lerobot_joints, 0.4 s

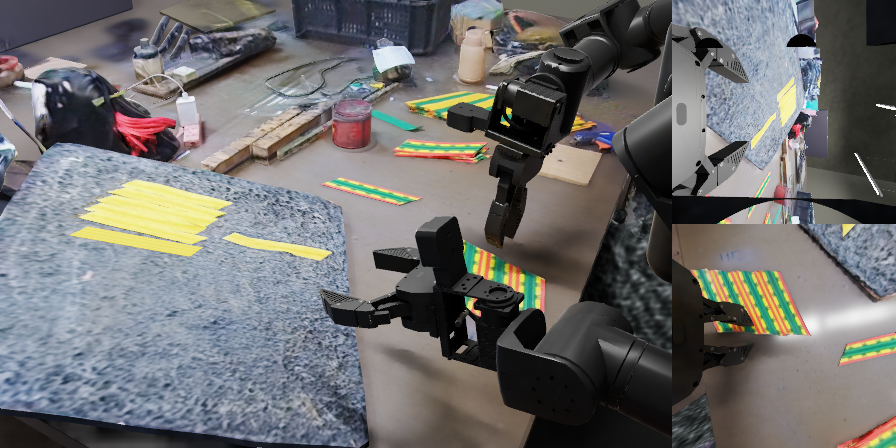R joints -49 -48 82 -135 -137 -5 -90, 254 -90 47, 3 1 -100, -14 -99 -2, 35. L joints 48 14 10 -142 14 15 -3, 372 245 135, 95 -12 -28, -13 -99 -3, 108. Camera 6 847 701, 44 -70 -56, -85 -53 0
{"right_j1.pos": -49.3, "right_j2.pos": -47.6, "right_j3.pos": 82.0, "right_j4.pos": -134.7, "right_j5.pos": -137.3, "right_j6.pos": -4.7, "right_j7.pos": -89.9, "right_grip.pos": 32, "left_j1.pos": 47.7, "left_j2.pos": 13.8, "left_j3.pos": 10.4, "left_j4.pos": -142.4, "left_j5.pos": 13.6, "left_j6.pos": 15.3, "left_j7.pos": -3.0, "left_grip.pos": 100}

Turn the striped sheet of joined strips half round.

{"right_j1.pos": -54.1, "right_j2.pos": -45.9, "right_j3.pos": 87.6, "right_j4.pos": -133.9, "right_j5.pos": -139.5, "right_j6.pos": -8.7, "right_j7.pos": -88.5, "right_grip.pos": 31, "left_j1.pos": 47.7, "left_j2.pos": 13.8, "left_j3.pos": 10.4, "left_j4.pos": -142.4, "left_j5.pos": 13.6, "left_j6.pos": 15.3, "left_j7.pos": -3.0, "left_grip.pos": 100}
